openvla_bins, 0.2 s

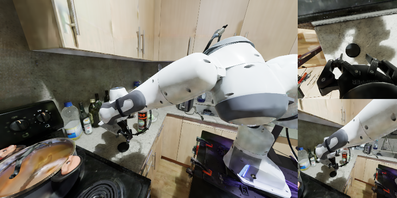R -168 265 615, -2 94 35, -86 -19 47, 87. Camera 523, 2 -94 -33

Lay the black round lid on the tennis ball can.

128 129 128 128 128 128 254
